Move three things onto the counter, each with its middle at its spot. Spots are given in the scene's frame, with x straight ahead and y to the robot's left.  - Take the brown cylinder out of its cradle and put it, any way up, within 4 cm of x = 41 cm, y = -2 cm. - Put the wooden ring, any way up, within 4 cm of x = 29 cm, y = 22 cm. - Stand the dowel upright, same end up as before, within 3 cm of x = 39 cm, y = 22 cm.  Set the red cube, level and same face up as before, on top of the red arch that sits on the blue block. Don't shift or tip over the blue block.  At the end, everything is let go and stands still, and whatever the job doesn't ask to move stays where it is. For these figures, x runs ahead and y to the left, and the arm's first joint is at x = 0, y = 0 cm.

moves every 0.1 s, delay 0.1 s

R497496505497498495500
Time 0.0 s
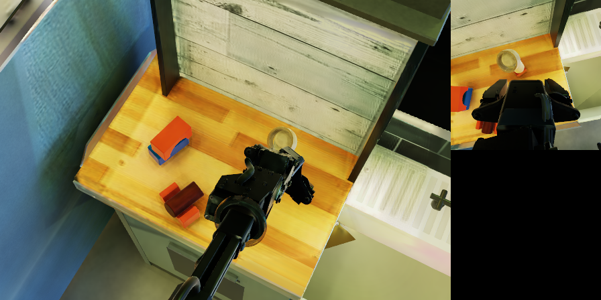C566 R519673316523586546423488562052

R493495509491496492500
R490493514490494490500
R487493516490493488500
R490499509492495493500
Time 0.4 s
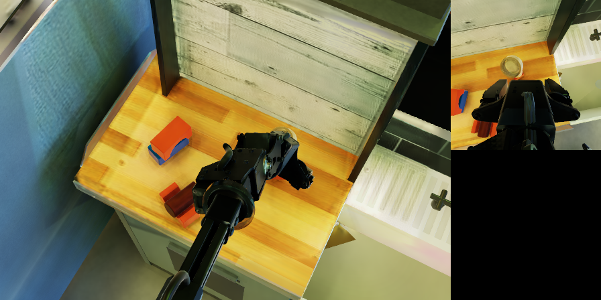C566 R518668320534585539420504560052

R490500508493495494500
R493499508491496492500
R492500509492496493500
R493502506495497496500
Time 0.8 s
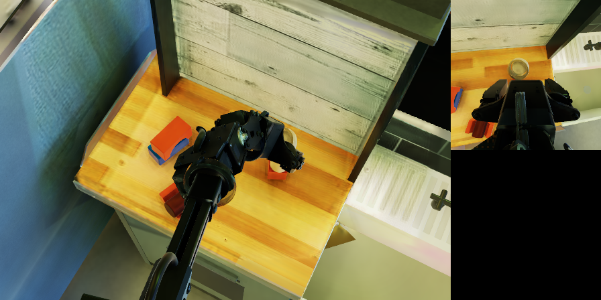C566 R516667323540585535418516555052

R495503505495498496500
R497503506494498495500
R496504507494498495500
R496504507494498494500
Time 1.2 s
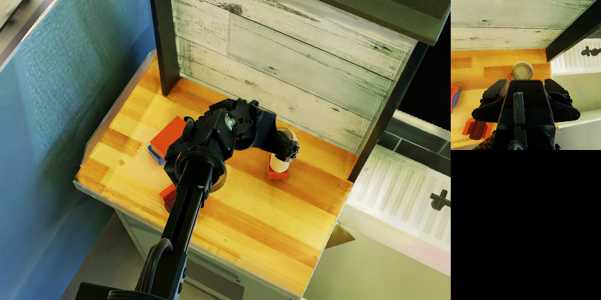C566 R515667326543584533417522552052

R496503506494498494500
R496503504496498497500
R498503501
R498502500
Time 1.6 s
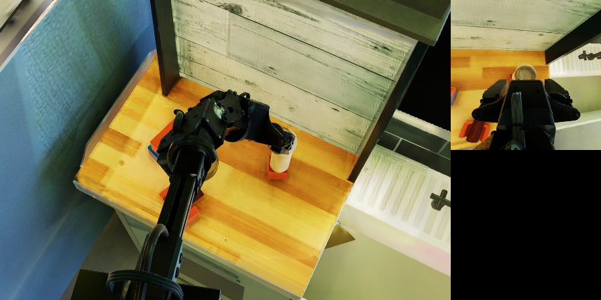C566 R514668327546583531417527549052

R498503500
R499502500
R499503500
R499502500
hold
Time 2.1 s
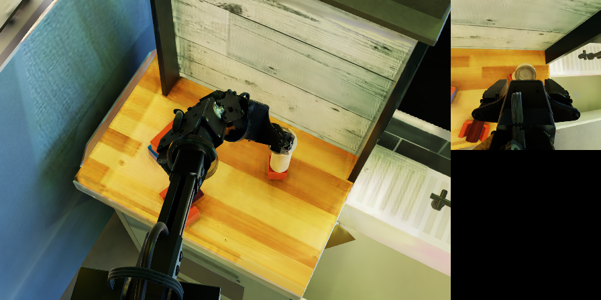C566 R514668327546583530418528549052

hold
hold
hold
R505507502
R511514504
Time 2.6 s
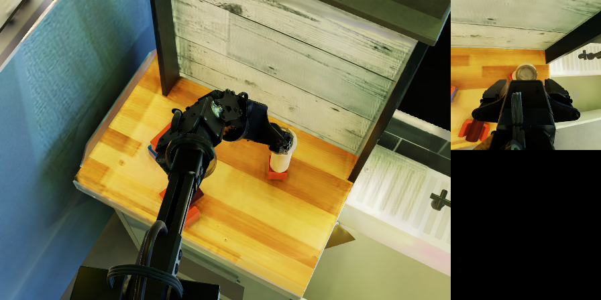C566 R514669327547583529418530548052

R513518504
R513515504
R512512502
R511510502
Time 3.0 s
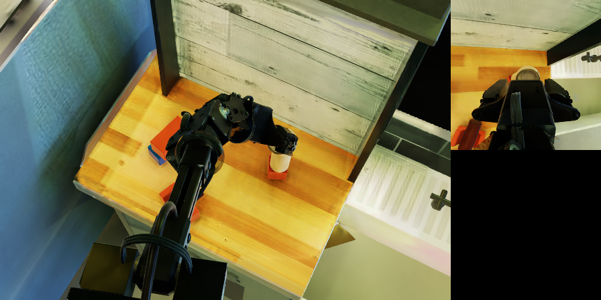C566 R517675329547584528417531547052

R508507501
R507506501
R507506501
R508506501
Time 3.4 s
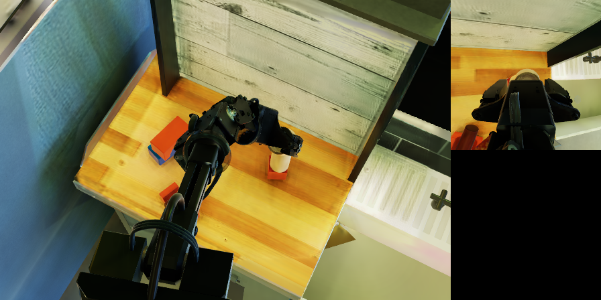C566 R518678330547584528417531547052

R508506501
R507505501
R505503500501501501494
R505500500501502500494
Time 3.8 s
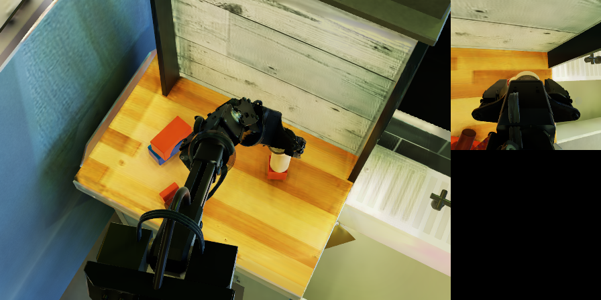C566 R519680330547584528417531547050

R504500500501501500487
R503500500501501500487
R503501499501501501487
R503500499501501501487
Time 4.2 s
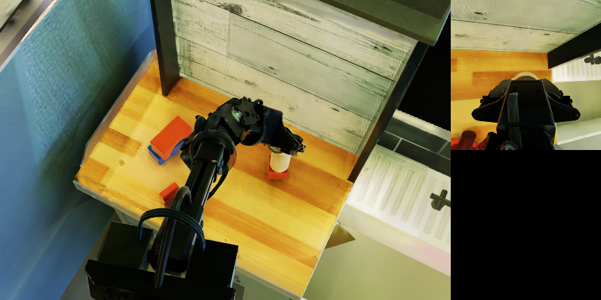C566 R520680331547583528418531548039

R503500499500501500494
R501500499500501500494
R501501499500500501494
R501500499500500500504
